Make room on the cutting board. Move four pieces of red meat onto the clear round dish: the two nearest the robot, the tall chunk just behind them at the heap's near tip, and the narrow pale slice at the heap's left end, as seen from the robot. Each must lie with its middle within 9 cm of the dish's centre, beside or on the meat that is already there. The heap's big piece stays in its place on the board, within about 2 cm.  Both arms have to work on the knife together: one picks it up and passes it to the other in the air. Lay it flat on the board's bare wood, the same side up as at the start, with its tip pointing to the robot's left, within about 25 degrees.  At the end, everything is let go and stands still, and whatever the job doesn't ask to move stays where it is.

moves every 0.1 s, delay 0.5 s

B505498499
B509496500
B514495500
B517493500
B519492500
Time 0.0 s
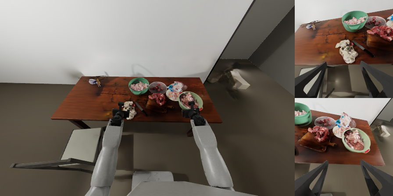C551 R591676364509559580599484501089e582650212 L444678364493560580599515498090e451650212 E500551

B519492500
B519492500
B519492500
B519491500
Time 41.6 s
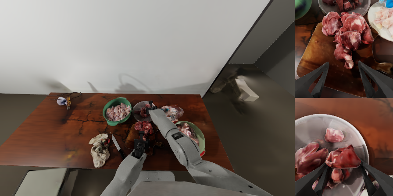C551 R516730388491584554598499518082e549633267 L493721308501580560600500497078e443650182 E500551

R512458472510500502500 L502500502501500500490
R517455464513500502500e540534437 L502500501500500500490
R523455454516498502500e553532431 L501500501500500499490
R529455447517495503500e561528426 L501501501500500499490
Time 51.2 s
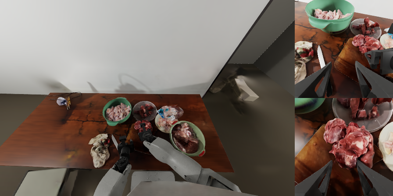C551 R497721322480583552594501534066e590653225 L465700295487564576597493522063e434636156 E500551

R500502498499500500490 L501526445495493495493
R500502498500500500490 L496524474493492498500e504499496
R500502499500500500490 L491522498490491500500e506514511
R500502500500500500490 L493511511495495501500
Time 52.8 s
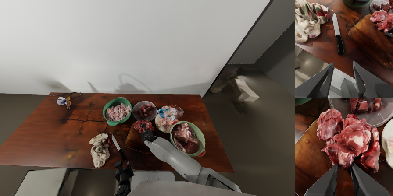C551 R501725322482585550594500534031e590653225 L464716262478573565589488544050e440625138 E500551

R497501500500500500516
R498502500500500500512
R497501500500500500521
R497500501500500500515
R497500501500500500508
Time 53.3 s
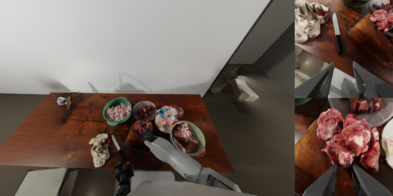C551 R501725322483585549594500534041e590653225 L464716262478573565589488544050e440625138 E500551

hold
R499501504
R498501507
R497501509
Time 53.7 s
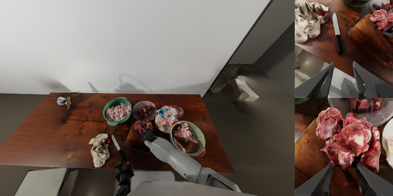C551 R501725321483585549594500533061e590653225 L464716262478573565589488544050e440625138 E500551

R496499511
R496499509501500500495
R497499505500500500495
R499500503500500500490
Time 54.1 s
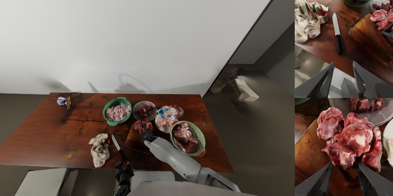C551 R501726322483586549594500533062e589653226 L464716262478573565589488544050e440625138 E500551

R499500502500500500490
R499500502500500500490
R500500502501500500490
R500500501501500500490
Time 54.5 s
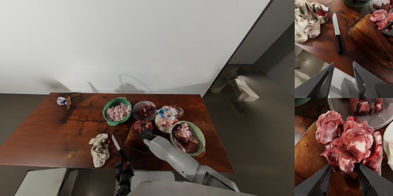C551 R500726324483585549594499533058e588653228 L464716262478573565589488544050e440625138 E500551

R500500501500500500490
R500500501500500500490
R500501501500500500495
R500501501500500500495
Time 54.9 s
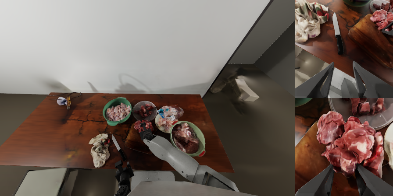C551 R499726324483585549594500533048e588653228 L464716262478573565589488544050e440625138 E500551

R500501500500500500495
R500501500500500500505
hold
hold
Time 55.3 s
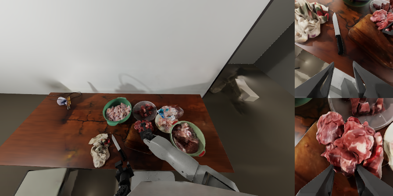C551 R499726324483585549594500533046e588653228 L464716262478573565589488544050e440625138 E500551

hold
R501493492 L496511508499497501500
R501484484 L492520516499494503500
R499473483506500502500 L488526525500491506500
R501469485511500502500 L487525531502488509500
R505462499519500502500 L488521527502490509500e539527523
R505457509524500502500 L493516521502494506500e537519517
R509472533513501501500e499501500 L495513515502497502500
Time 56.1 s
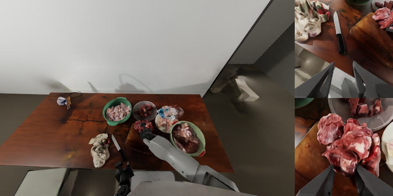C551 R499721323483585550594499533046e589653226 L463721262474574562588491547050e443628140 E500551

R512489553501503501500e482502515 L495514511
R513498568497506501500 L494508508500499500495
R505498567498503501500 L495501507501499501495e515504502
R504499567497502501500 L497501504501500501490e517502499
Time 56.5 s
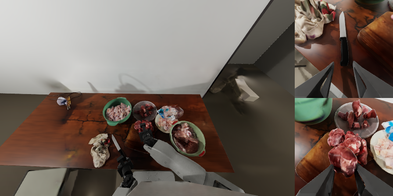C551 R499706322481570569594494533046e593653223 L457728272458569559581500558050e453636148 E500551

R507499568497503501500e474492544 L502502500500500500490
R510505568496504500500e471489544 L505503498499500499490
R507512563495504500500 L500502498500500500490
R500526540489502500500 L499501500500500500490e512501498
